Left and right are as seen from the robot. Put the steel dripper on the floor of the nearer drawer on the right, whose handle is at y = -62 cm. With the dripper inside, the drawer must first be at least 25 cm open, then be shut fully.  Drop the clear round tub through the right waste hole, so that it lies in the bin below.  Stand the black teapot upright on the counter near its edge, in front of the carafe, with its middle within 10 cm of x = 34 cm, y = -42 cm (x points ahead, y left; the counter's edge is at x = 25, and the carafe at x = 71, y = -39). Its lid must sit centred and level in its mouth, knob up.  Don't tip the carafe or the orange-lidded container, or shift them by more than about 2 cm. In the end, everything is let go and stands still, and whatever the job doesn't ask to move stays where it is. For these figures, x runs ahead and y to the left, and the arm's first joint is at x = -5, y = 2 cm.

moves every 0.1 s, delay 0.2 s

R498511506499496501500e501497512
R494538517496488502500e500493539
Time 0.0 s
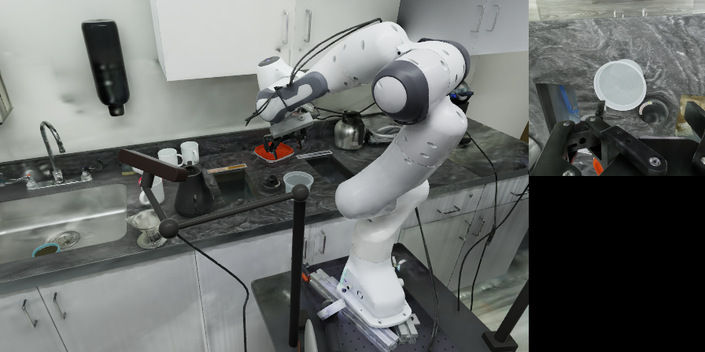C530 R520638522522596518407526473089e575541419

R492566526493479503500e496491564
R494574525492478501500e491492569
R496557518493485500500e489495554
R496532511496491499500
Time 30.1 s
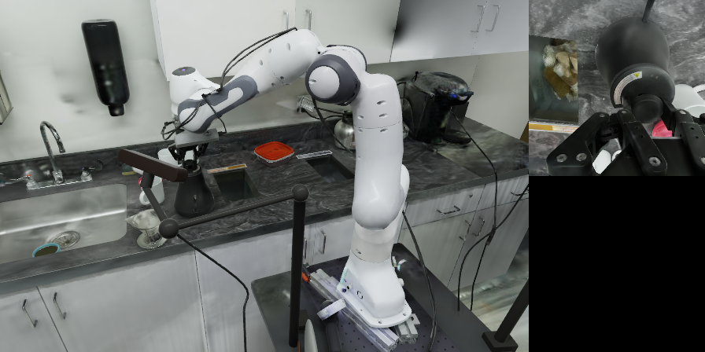C530 R432645518492598519410501457038e542548455

R499497500500500500540
R497494500500500501533
R496494500500500501524
R497495500500500501516
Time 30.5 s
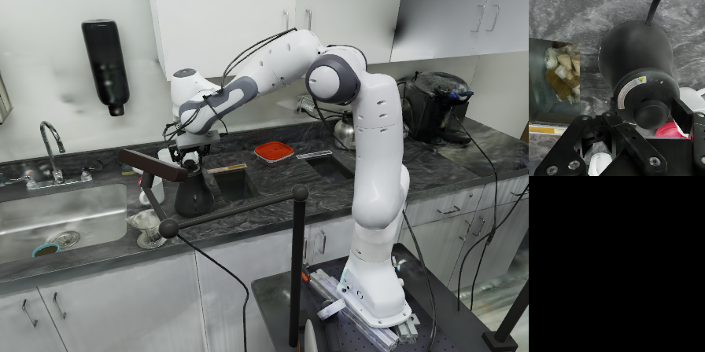C530 R434646518493598518410501457074e542548455

R497497500500500500507
R497499500
R497500499
R498500500
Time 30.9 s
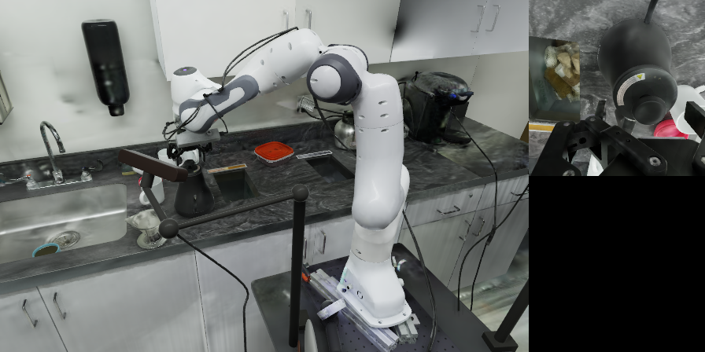C530 R433645518492598519410501457089e542548455

R498501500
hold
R499502500
R499502500
R500503498
R502504495
R504508491
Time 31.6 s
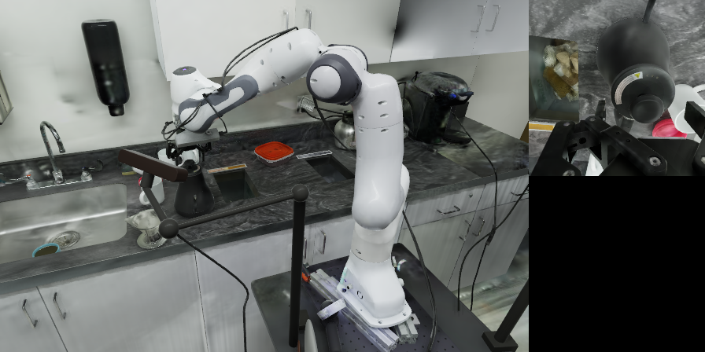C530 R433645517492598519410501457089e542548455

R507511488
R508518488
R508523489
R506518493
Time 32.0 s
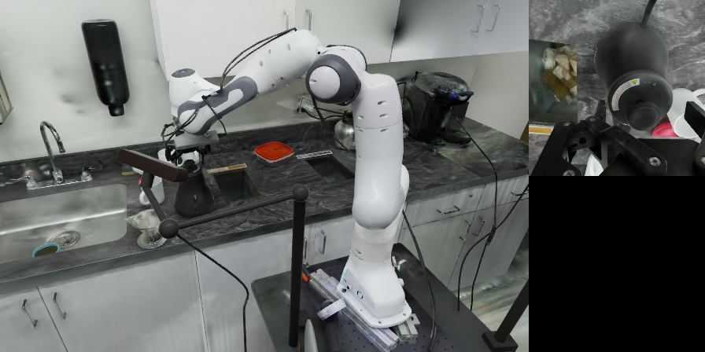C530 R433648514493598518410502457089e541548455

R503517500
R500515506
R499514509
R499512509
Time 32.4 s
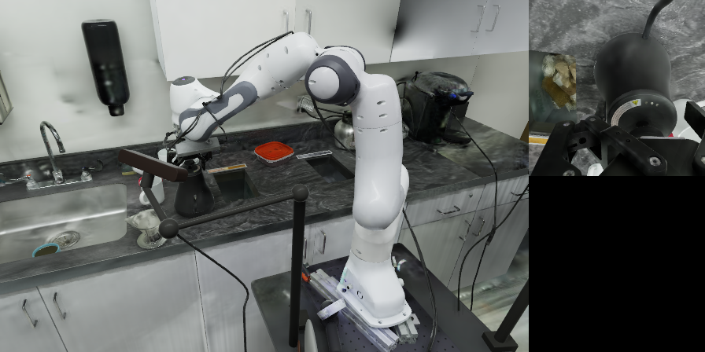C530 R434652513494598517410502457089e541549455

R499509511
R498507512
R498505513
R497504514
